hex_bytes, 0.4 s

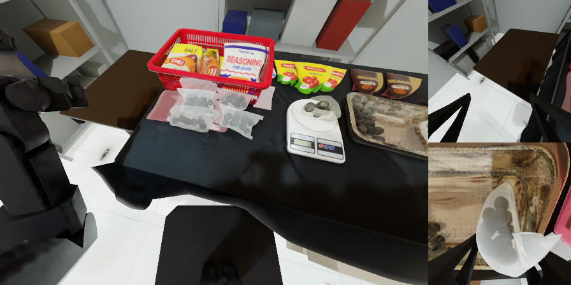R 684 329 223, 0 100 -1, 94 0 -33, 63. L -395 233 282, -38 54 75, 93 18 33, 99. Base. Camera 380, 0 86 51, 100 0 0

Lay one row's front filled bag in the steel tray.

83D7E98658178327FEC6A800800800800800800029800800800
